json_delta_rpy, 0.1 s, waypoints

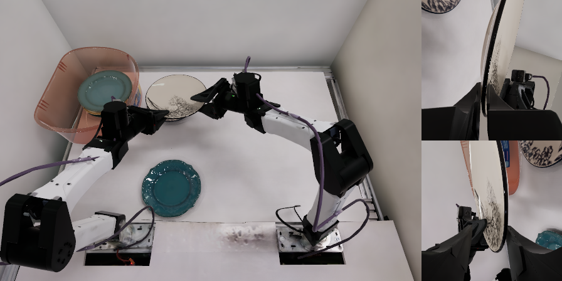R 393 56 219, 51 79 -34, -19 -28 -94, 42. L 360 170 201, 82 -39 -43, 41 -13 90, 5. Camera -109 11 854, 49 0 -87, 0 -100 0

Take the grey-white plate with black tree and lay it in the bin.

{"right": {"position": {"x": -2.3, "y": -1.8, "z": -6.7}, "rotation": {"roll": -1.7, "pitch": 2.0, "yaw": 0.0}, "grip": 0.95}, "left": {"position": {"x": 0.9, "y": -1.6, "z": 23.2}, "rotation": {"roll": -1.3, "pitch": -4.0, "yaw": -0.5}, "grip": 0.00}}
